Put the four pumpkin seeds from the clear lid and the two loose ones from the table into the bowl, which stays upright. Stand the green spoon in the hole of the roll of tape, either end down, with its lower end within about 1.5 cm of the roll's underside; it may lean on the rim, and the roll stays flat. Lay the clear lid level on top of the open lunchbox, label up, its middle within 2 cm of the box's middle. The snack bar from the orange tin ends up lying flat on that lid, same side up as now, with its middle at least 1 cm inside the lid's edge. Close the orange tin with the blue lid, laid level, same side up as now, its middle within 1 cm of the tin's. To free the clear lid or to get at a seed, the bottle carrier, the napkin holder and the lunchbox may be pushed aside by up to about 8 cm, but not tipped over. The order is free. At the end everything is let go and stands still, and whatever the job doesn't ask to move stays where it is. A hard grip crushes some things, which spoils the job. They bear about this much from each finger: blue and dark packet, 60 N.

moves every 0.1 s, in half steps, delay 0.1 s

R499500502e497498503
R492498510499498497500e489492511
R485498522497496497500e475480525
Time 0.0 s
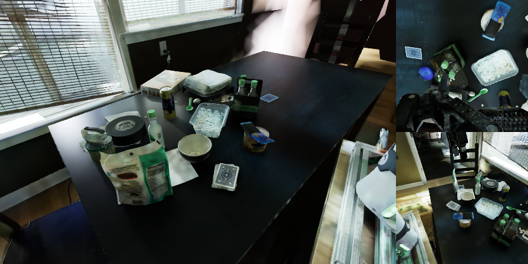C536 R551506389502597525425518436087e637453291

R473496537495494491500e455468543
R459496555492490488500e435456562
R449498575491488486500e413448584
R439506594488486482500e394444605
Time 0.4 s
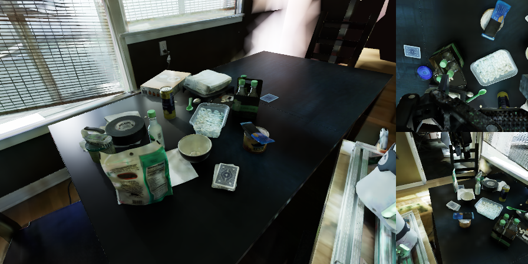C536 R547506392504597523428519433087e632450296

R433516611485486479500e378448624
R427528626483484478500e363456640
R424544638481484477500e353468655
R421560645479482477500e347486665
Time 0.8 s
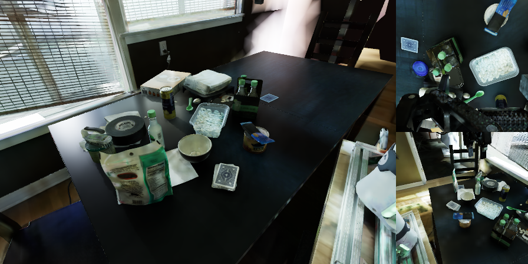C536 R538510406510598517435520427087e617444311

R422578650478482474500e343506675
R425598653476480473500e341528680
R429616653475480475500e344552684
R433636648475480475500e349576681
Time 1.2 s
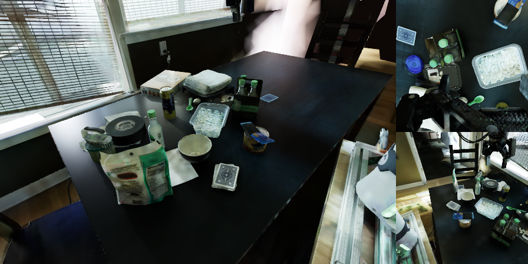C536 R527524425519598508444518419087e597445333

R442650643475480477500e358598676
R450662633475482477500e370616668
R461672622474482479500e382634658
R471676611476482480500e396646644
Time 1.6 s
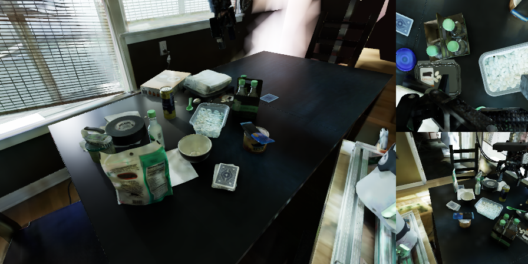C536 R521549443529596498453513413087e580457355

R481676598477482482500e411652628
R491670584478484485500e426654611
R498660570480486486500e439650594
R504644560483486489500e452642578
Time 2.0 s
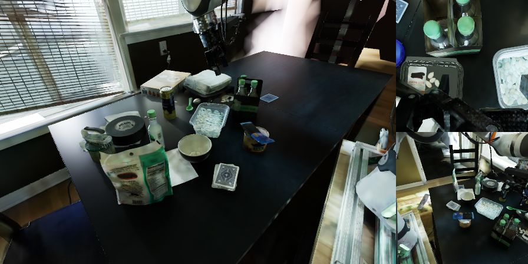C536 R520578453537592490460506408087e568476372

R506626550485488490500e463628563
R508602540488490491500e473612547
R508576533490492492500e480592535
R505546526493494495500e489566523
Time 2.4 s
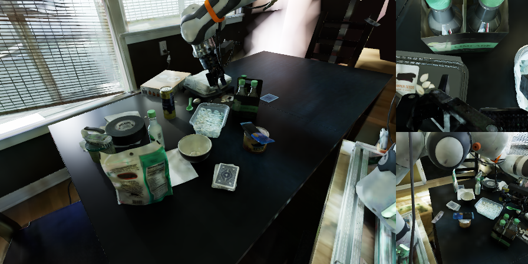C536 R521598457542590485465500406087e563492380

R502518522497496497500e492540514
R501498520
R502488516
R503486514
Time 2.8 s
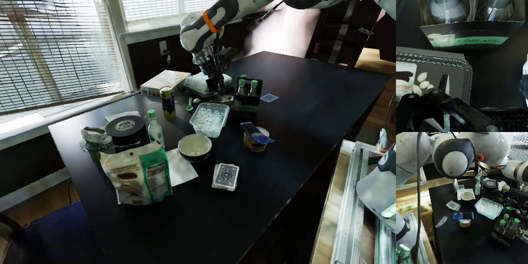C536 R521600458542589484465500406087e562497381

R505490510
R507492509
R505496509
R504498506
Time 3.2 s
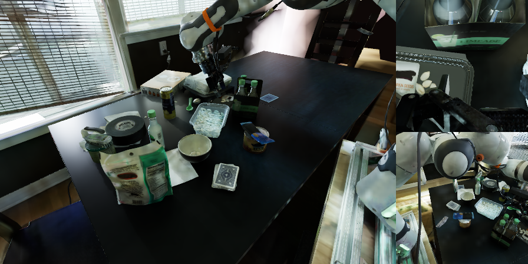C536 R521599459543589484466500406087e562497382

R502500505
hold
hold
hold
